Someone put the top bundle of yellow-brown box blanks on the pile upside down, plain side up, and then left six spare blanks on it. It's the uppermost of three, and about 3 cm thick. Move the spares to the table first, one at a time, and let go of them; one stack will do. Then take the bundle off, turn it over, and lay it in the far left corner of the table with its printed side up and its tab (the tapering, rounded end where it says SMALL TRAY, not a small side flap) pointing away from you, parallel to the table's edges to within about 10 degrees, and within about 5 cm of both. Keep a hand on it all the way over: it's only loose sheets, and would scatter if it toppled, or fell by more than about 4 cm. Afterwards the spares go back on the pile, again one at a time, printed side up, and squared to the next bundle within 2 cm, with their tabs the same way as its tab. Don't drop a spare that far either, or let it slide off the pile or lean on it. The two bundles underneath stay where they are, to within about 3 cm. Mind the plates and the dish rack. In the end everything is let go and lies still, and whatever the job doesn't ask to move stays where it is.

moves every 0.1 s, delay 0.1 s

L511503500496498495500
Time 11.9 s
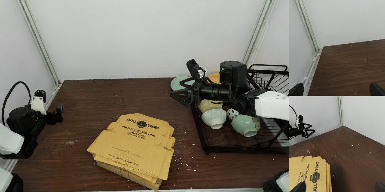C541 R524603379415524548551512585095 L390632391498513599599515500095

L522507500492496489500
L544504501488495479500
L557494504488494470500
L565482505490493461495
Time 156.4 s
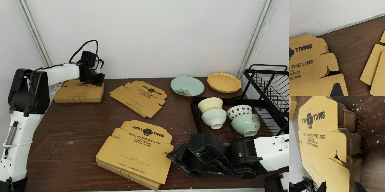C541 R517647331441567545562574473039 L429645452506574567596514475000

R489504503
R487502503
R486498504
R485495505
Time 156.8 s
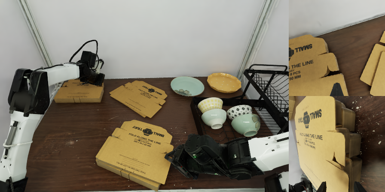C541 R517650332442568545563572472039 L429645452506574567596514475000

R486492504501498503500
R487492502501498503500
R494492497501498502500
R499492494
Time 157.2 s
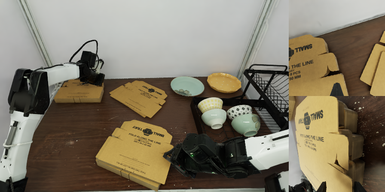C541 R515650333442568545563573472039 L429645452506574567596514475000

R505486491
R510480489
R510486490
R508495492
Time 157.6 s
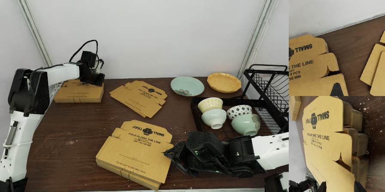C541 R516643331438564545559576474039 L429645452506574567596514475000

R506505495499500496500
R504508496499500496500
R502505496
R501504497
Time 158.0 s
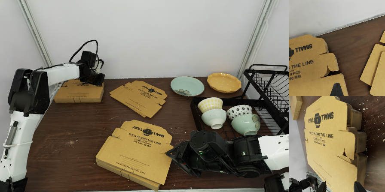C541 R517643331439565545561575474039 L429645452506574567596514475000

R501504497
R501503499
R500502500
hold
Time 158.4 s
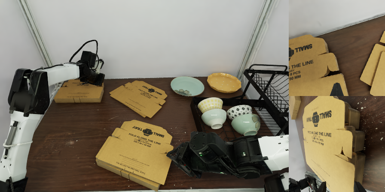C541 R518644330440566545562574473039 L429645452506574567596514475000

hold
hold
hold
hold
R506508498495500488526
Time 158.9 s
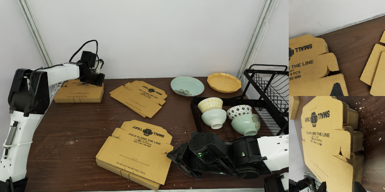C541 R518645330440567545562574473039 L429645452506574567596514475000

R513518496490499476526
R514518496487499470517
R514517496486499468500
R515514496486500469500
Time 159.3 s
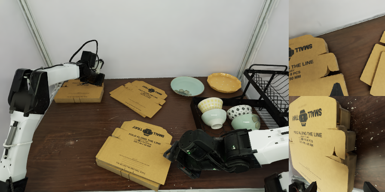C541 R518647330456581539576557469065 L429645452506574567596514475000

R515511497486500470500
R514508497486500472500
R514506498486500472500
R501505503491500485500
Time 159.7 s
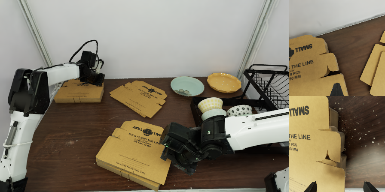C541 R517648331478593531587533463065 L429645452506574567596514475000

R488503507496499497500
R487502508499499503500
R484499509500499506500
R483498511500499505500
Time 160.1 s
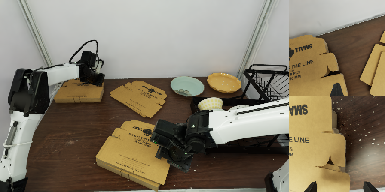C541 R515649332482594529588528463065 L429645452506574567596514475000

R484497511500499505500
R485496511499499504500
R487496510499499503500
R488497510
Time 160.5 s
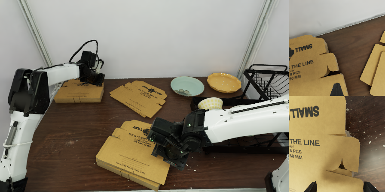C541 R512649335480593530588531463065 L429645452506574567596514475000

R489498509
R492498506
R494497504
R497496502
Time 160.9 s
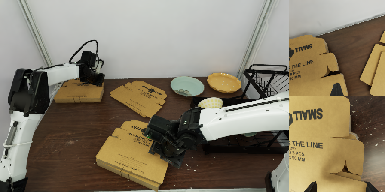C541 R510649336480593530588531463065 L429645452506574567596514475000

R499496501498500502500
R506493496
R513490491498501500500
R513482489498500501500
R514476488498500502500
R512481490
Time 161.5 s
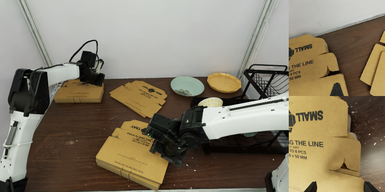C541 R511646336479593531587532462065 L429645452506574567596514475000

R510489491
R508495494
R506498494
R505498495
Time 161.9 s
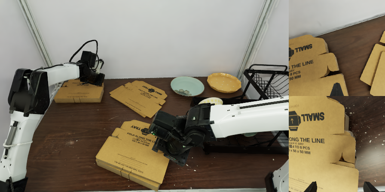C541 R512643335479593531587532463065 L429645452506574567596514475000

R505497495
R504497495
R503497496
R502499497
